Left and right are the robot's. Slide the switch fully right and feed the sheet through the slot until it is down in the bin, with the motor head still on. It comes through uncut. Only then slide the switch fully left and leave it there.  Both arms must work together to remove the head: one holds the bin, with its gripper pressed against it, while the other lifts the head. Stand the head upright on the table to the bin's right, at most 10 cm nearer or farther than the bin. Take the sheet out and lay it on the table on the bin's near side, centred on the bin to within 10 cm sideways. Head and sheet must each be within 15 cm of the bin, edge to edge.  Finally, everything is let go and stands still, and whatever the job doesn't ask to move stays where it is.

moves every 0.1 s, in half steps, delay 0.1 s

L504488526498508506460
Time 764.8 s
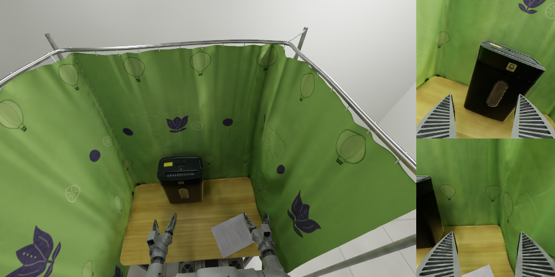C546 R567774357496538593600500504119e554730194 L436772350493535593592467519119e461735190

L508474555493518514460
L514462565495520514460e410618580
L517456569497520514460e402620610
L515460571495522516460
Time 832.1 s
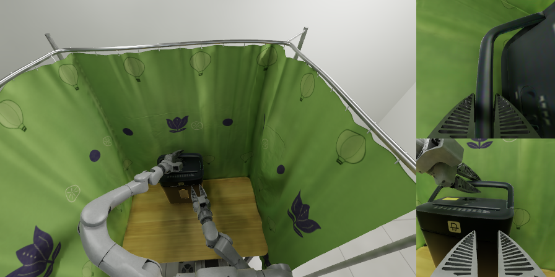C546 R475769394470525592595499531039e554772256 L453747448537540584503590456037e397663310

R460562495490498497500e470494492 L499470486514500499500
R456564493490498497500 L499468486516500501500
R456564493492498497500 L499470486516498501500
R458560495492498497500 L497472486514498501500
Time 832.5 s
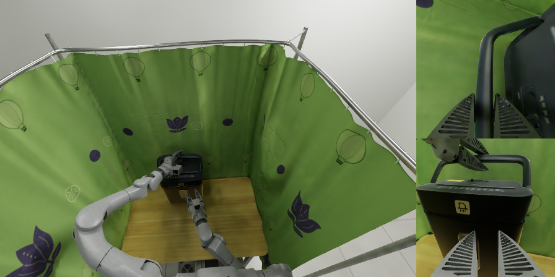C546 R468783393470532590595499532039e549772256 L453743445537533587503593464037e394664307

R460558497492498497500 L497472484514500501500
R460556495492498497500 L499474484516500501500e479516479
R460558497492498499500 L499474482516500501500e477520478
R458560501492496499500 L498476478516498499500
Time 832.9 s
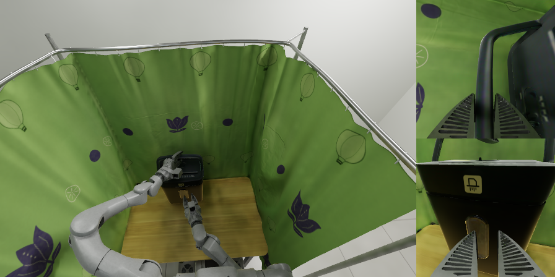C546 R461795393470538588595499533039e545771258 L453739441537524590501596473037e391666303

R462550501494496500500 L497484480514498499500
R465544508496498500500 L497494488506500500500
R467540510 L496500496
R469534510498498500500
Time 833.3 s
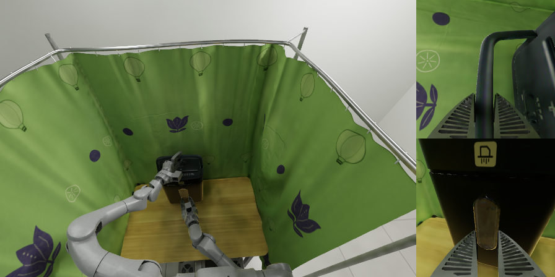C546 R456806394470541586594499533039e541770260 L453737438537519591502598479037e389668301

R478520506
R481512509 L496502502
R485512511 L496502502
R487512511
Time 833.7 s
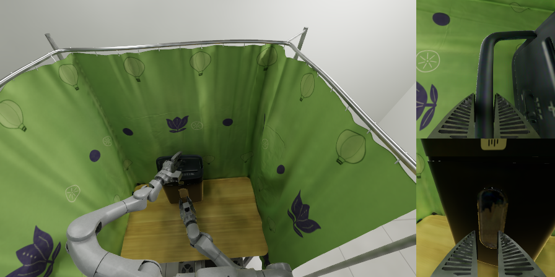C546 R452810396469542585594499534039e539769263 L453737438537519591502598479037e389668301

R489510511
R491506509
R493504508
R493506508
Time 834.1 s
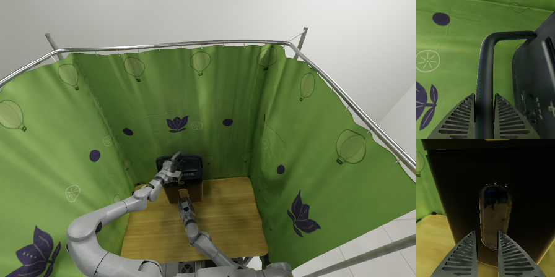C546 R451812398469542585594499534039e538769265 L453737438537519591502598479037e389668301

R493506508e503502518 L496502502e506492504
R493506508e505502520 Le506492504
R497502508
hold
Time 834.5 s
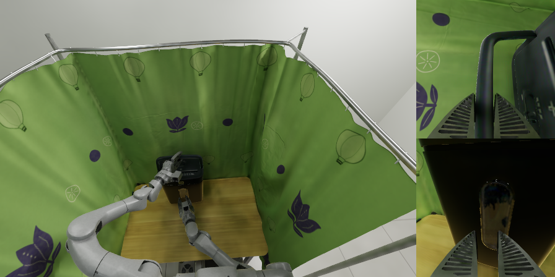C546 R451813399469542585594500534039e538769267 L453737438537519591501598479037e389667301

hold
R496500498
R496500498
hold
hold
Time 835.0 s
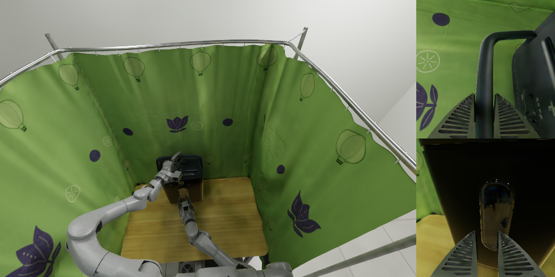C546 R450813399469542585594499534039e538769268 L453737438537519591501598479037e389667301

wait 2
R500500502
R500500506
R499500508
R499498508
R499498508
R499498510
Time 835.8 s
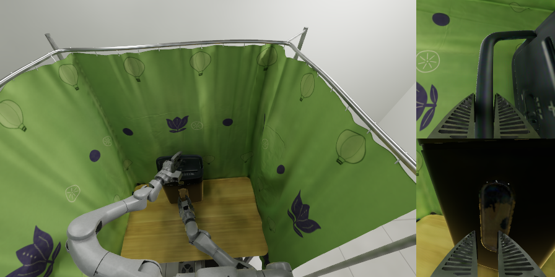C546 R450813400469542585594499535039e538769269 L453737438537519591501598479037e389667301

R499498510
R499498510
R501498510e505502518
R501498512e507502519
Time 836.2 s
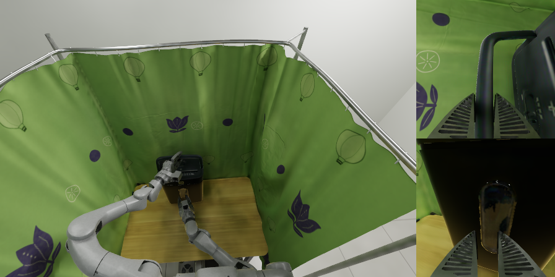C546 R450814402469542585594500534039e538769270 L453737438537519591501598479037e389667301

R503498512
R500500500
R500500500
hold
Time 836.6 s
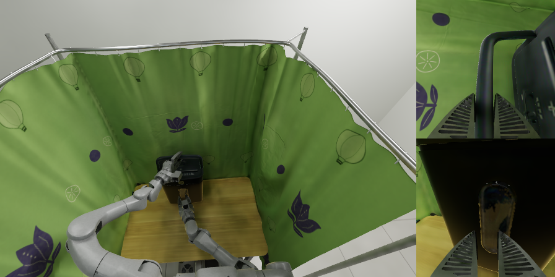C546 R450814402469542585594500534040e539769271 L453737438537519591501598479037e389667301

R498496500
hold
hold
L497494488516498501490
R500498502 L496488474530498502490
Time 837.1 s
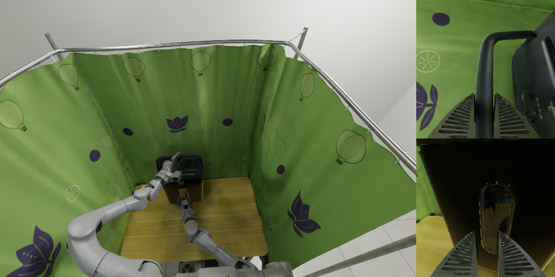C546 R450813402469542585594500534040e539769271 L453736437537515592501599483036e389669302

L496488468536498502490
R500500502 L494488470538498503490
R500500504 L496490472538498503490
R500500504 L496492474538500503490
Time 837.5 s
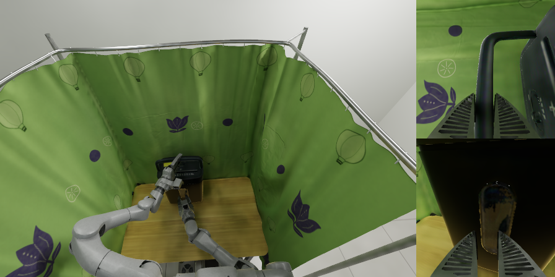C546 R450813402469542585594499534040e538769271 L454734431536491593500600509036e389677304

R502502504 L495490486530500502490e497562512
R500502506 L494484498522498502490e494554502
R500502506 L490482499518498501490
R499500508e507502513 L492474503518498503490
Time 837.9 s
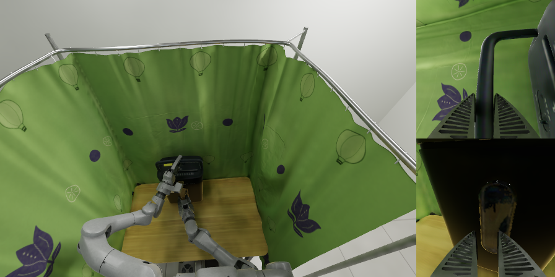C546 R449814402469542585594499535040e539769272 L454733429537478590500597524035e389686307

R502500506e509502513 L494464506514498503490
R504500506 L496454506512498501490e487518481
L496438504512500501490e478512468
L494434498512500501490
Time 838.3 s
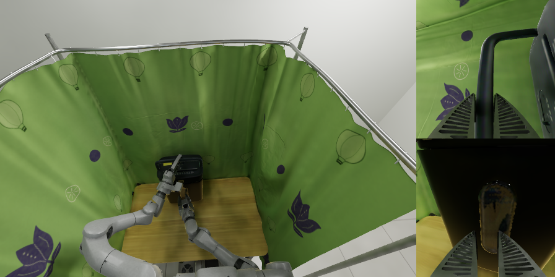C546 R449813403469542585594499535040e539769273 L453729430536474590498596528035e388688306

L496430500504500500490
L504404498506502498490
L504396498508502499490
L502420498510500499490
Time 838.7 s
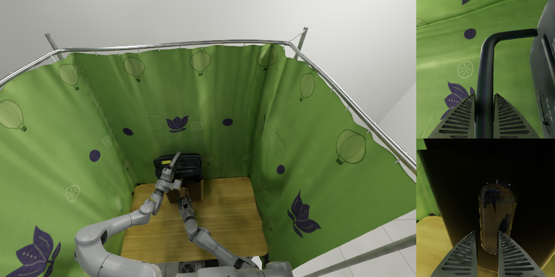C546 R449813403469542585594499535040e539769273 L453723430536479591498597524035e385686300

L502432498510500499490
L502434498508500501490
L500432500508500501490
L502432500510502499490
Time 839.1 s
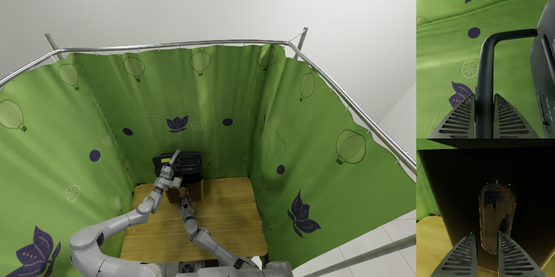C546 R449813403469542585594499535040e539769273 L452719430535480591498598522035e383684297

L504438498510502499490
L504442498510502501490
R500502502e507502511 L504442498510502501490
Re509502511 L504442498510500501490
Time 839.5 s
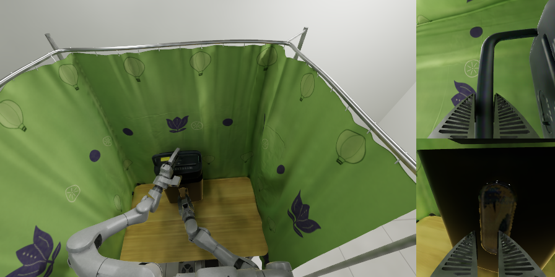C546 R449814403469542585594500535040e539769274 L452716430535481591498598521035e383683294

R504500504 L506444496510502501490
L502444498510502501490
L500450500510500499490e504482502
L502454498510500499490e504484506
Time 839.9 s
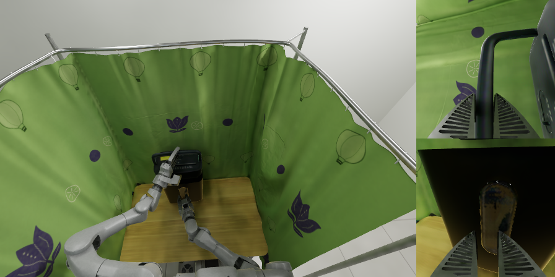C546 R449813403469541585594499535040e540769274 L452715430536482592499598520035e382682293

L504446500512500501490
L500442502514500501490
L500452500512500501490
L502454500512500501490
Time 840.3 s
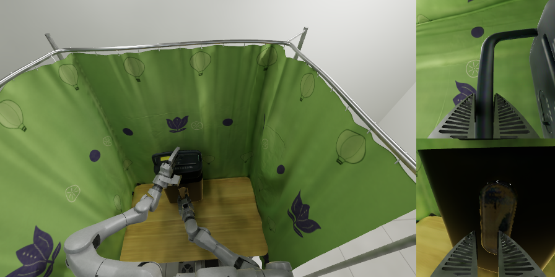C546 R449813403469541585594499535040e540769274 L453713430536481592498598521035e383680294

L502462500510500501490
L502466498510502499490
L502476498506502500490
L502484500
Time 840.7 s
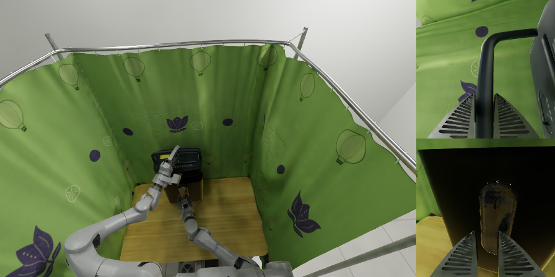C546 R449813403469541585594499535040e540769274 L453710430536478591498597524035e383680294

L500488500
L502494500
L500496500
hold
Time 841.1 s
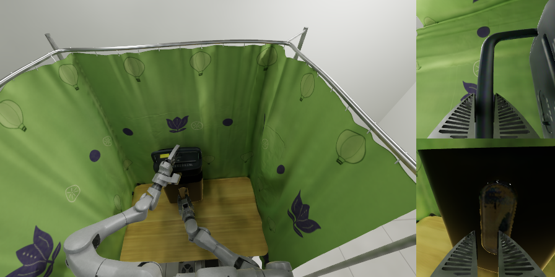C546 R449813403469541585594499535040e540769274 L453709430536478590498597525035e383680294

hold
hold
hold
R507502486 L530494500
R510500475 L560490500
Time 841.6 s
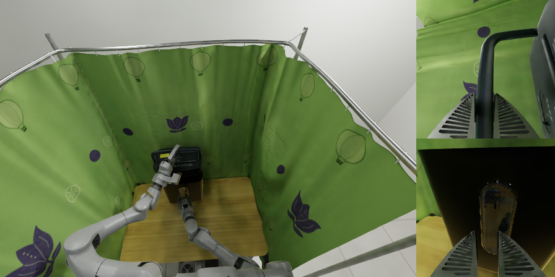C546 R450813403469541586594499534040e541770273 L454708430536477590498597525035e384679296

R523498453 L574494499
R540494441 L568504499
R547496435 L560506502
R554496444 L566506501498498500490
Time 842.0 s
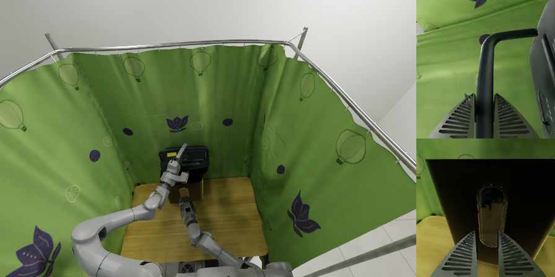C546 R456810394469541586594500534040e548772266 L467706430536477590498597525035e388678304

R559494452498502500500 L574506499496500500490
R565494456e542502443 L578508497
R568496467498504500500e538500446 L578510497496500500490
R566496472498504500500 L578510499
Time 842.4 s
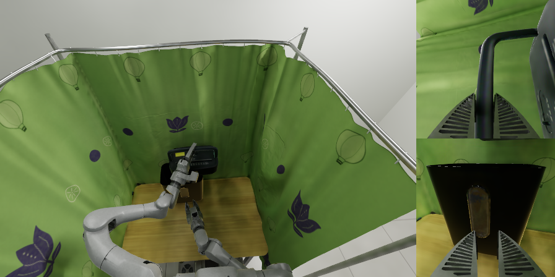C546 R468807387470541586595500533040e557773257 L482705431535479591499597523035e395677313

R567492481500504500500 L580512497496500500490e541526549
R545498487 L554512496e524524530
R545500485498502500500 L550520497
R557492486498504500500 L558522502496498504490
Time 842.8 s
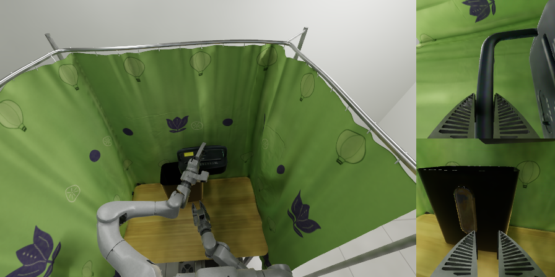C546 R479804385472540588595500530040e564772251 L494707431535480592499598521035e402680321

R567490485 L576508499496500502490
R545498485498502500500 L556510498
R543498485500504500500e520492469 L552514500
R555492486e527488464 L556514504
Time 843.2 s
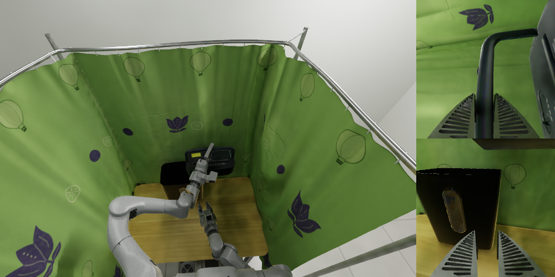C546 R490802383475540588596499528040e571771247 L506707431535482592499598520035e411682328

R565488484500504502500 L574508501496500500490
R541496485 L556510498
R541496485498502500500 L554512500
R555490486500504500500 L558514504496498502490
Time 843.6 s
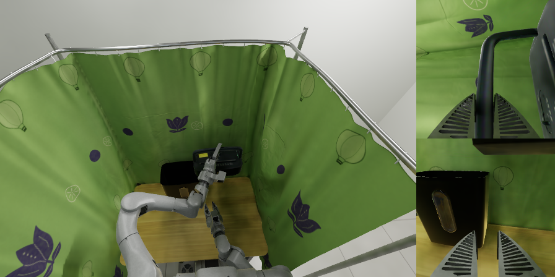C546 R501799382477539589597499525040e576769241 L518707431535483592500598518035e420685333

R563490482 L574510499
R539496485498502502500 L556510496
R541494485 L548524497498500502490
R557488486500504502500 L552538502496498502490
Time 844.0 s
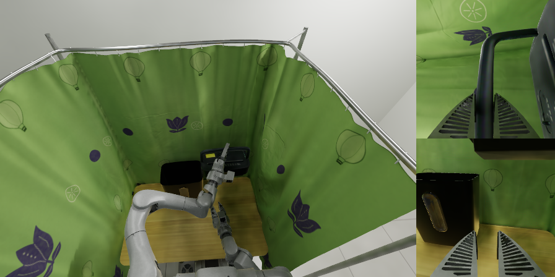C546 R512796380479539590597499523040e582766237 L529708432535484592499598517035e431687337

R565486482500504502500e533472460 L566544499
R535496484 L546530495
R533498482498502502500 L520542493
R551490485500504502500 L506560494
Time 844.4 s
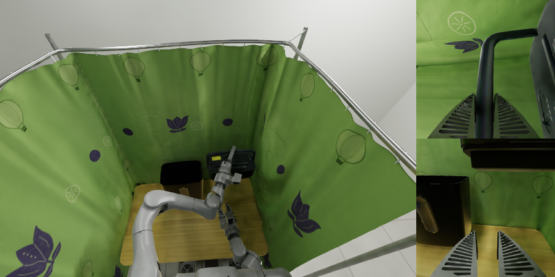C546 R523793378482538591598499520040e588761231 L538715431535486593500599515035e439693339

R563486484 L511578493
R537496484498502502500 L513554491
R535496484 L511548489
R551490485500504502500 L507554488
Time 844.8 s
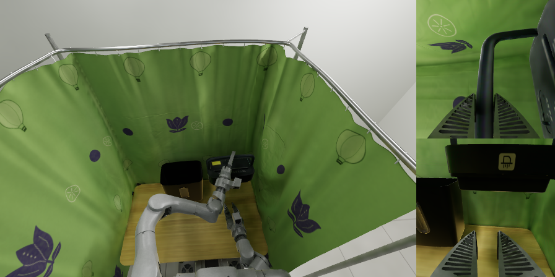C546 R533791377484537591598499518040e593756226 L539726431534486593499599515035e442701338

R561486482 L505576488
R537496484498502502500 L507558490
R535496484498502502500e506476470 L509548489
R551490485500504502500 L509554489
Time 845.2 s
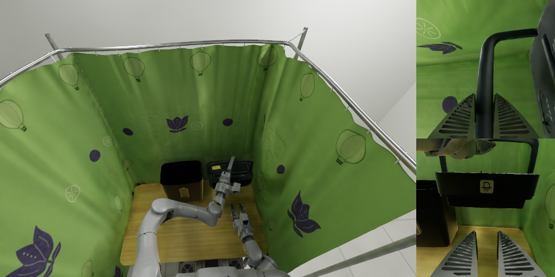C546 R544788375486536592599499515040e597751221 L539738430534486593499599515035e443709337

R561490482500506502500 L507576486
R537496484 L507558488e503554484
R537494486 L509550487e501556482
R553488488500504502500 L505562488
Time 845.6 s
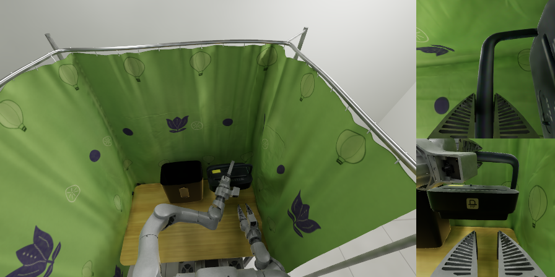C546 R555785373489536593599499513040e598745216 L539748429535484592500599517035e445718335

R561488484 L503590486
R539496487 L509558485
R513502491 L513546485
R500502496 L513556485e510558473
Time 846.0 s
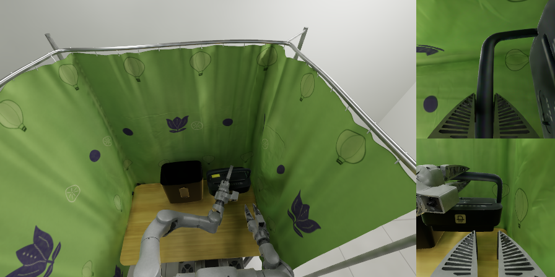C546 R563783371490536593599499511040e600741212 L538761428534486593499599515035e447727331

L511578483e512568465
L507568482
L509568483
L513562485
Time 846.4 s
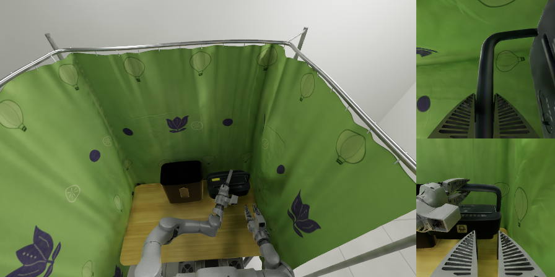C546 R563783371490536593599499511040e600740212 L538774427534486593499599515035e449736326

L513574483
L513552483e514542469
L515550481e514544465
L513566481
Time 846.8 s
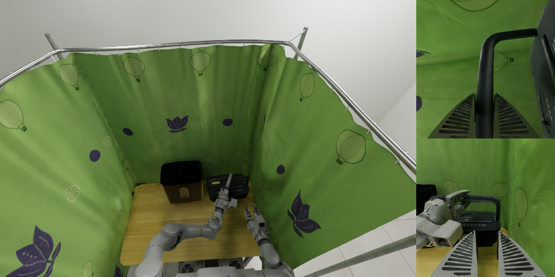C546 R563783371490536593599499511040e600740212 L539783427534484593499598518035e454742322

L509588479494502502490
L513554481
L517536485
L515536489e532524470
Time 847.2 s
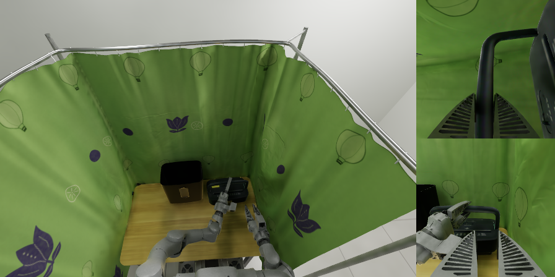C546 R563783371490536593599499511040e600740212 L538795426534486593498599515035e459747317

L513536489e530524470
L515532481
L517530481
L517518487
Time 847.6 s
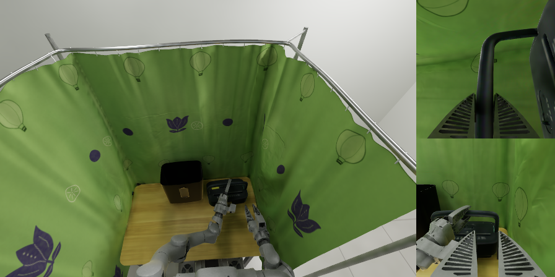C546 R563783371490536593599499511040e600740212 L538801426534487593498599515035e463750313

L515516489
L517514489
L517516487
L515518487
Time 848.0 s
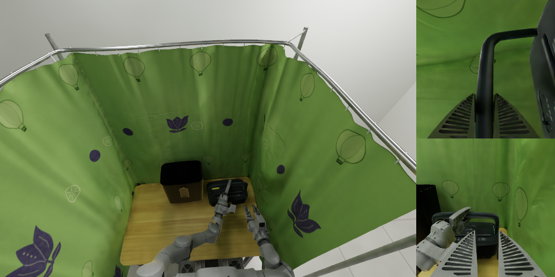C546 R563783371490536593599499511040e600740212 L538802426534485593499599516035e468750312

L513520489
L513522489e531504480
L511518489e523504484
L513522485
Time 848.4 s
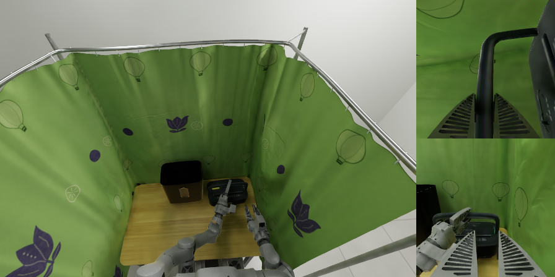C546 R563783371490536593599499511040e600740212 L539804425534485593499599516035e471750310

L511512493e509504491
L508508495
L509516489
L511516489
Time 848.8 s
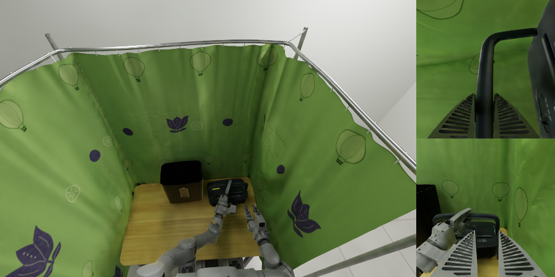C546 R563783371490536593599499511040e600740212 L539804425535485593499599516035e472750310

L504508496
L504506496
L502506496
L502506496
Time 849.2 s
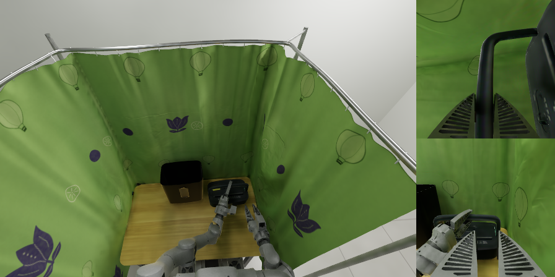C546 R563783371490536593599499511040e600740212 L540804425535486593499599516035e471750310

L502506498e508500497
L499508518482500499514e435506520
L495512540466500498500
L486520551456500497500e393486545
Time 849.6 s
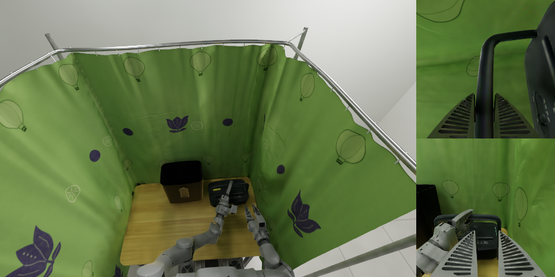C546 R563783371490536593599499511040e600740212 L543805426536494593501600506045e465749313

L470524558458496499492
L474534552458496499490
L479542549458498499494
L481544541462498499494
